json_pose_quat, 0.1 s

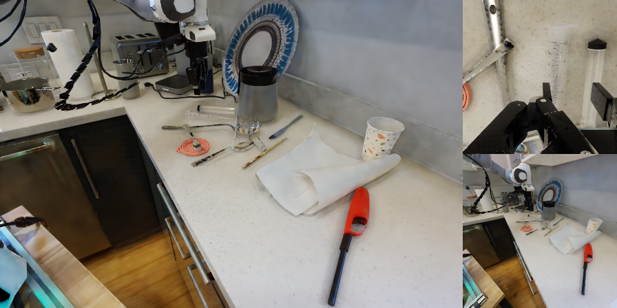R 703 -24 116, 1 1 -100, 94 34 2, 47. Camera 74 -609 414, 67 48 -56, 57 -82 -2
{"arm": {"position": [0.703, -0.024, 0.116], "rotation": [0.001, 0.576, 0.818, 0.009], "gripper": 0.047}}

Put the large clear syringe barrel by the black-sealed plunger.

{"arm": {"position": [0.701, -0.026, 0.119], "rotation": [-0.003, 0.576, 0.818, 0.002]}}
